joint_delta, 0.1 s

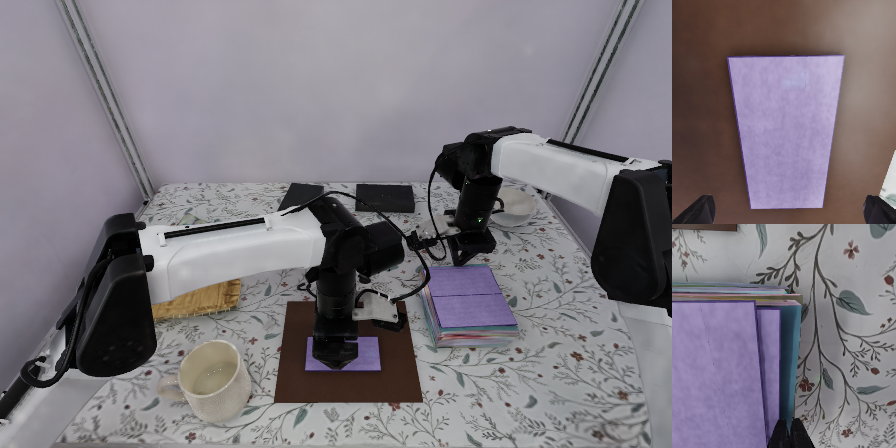R joints 21 130 116 -77 -1 -74, 408 -238 79, -1 0 -100, 100 8 -1, 0. L joints -58 140 127 -78 2 30, 244 -1 51, -2 1 -100, -100 -3 2, 84. Camera -81 -20 578, 77 4 -64, 4 -100 -1

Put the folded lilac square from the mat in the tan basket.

L494515484535495489501
